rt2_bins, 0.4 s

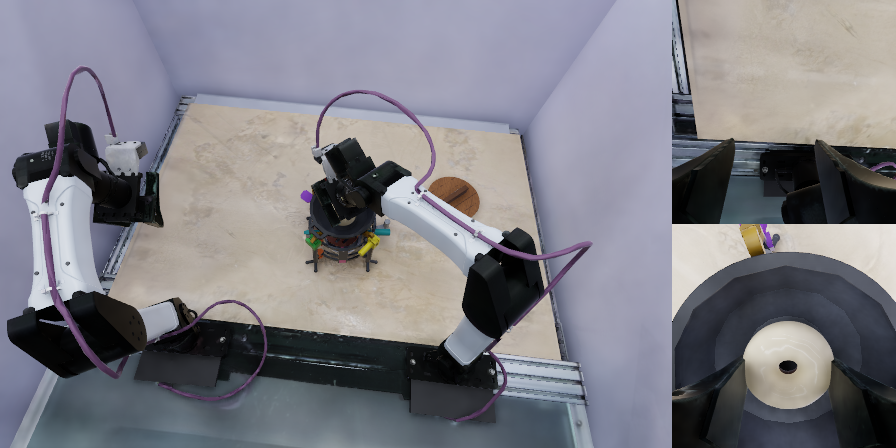R 300 -23 151, 42 32 -85, 63 -78 1, 59. L 197 388 208, 36 -1 -93, 9 -99 4, 66. Camera -118 -37 864, 47 3 -88, 10 -99 2

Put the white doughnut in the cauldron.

0 129 127 128 128 128 128 85 128 128 128 128 128 128 61
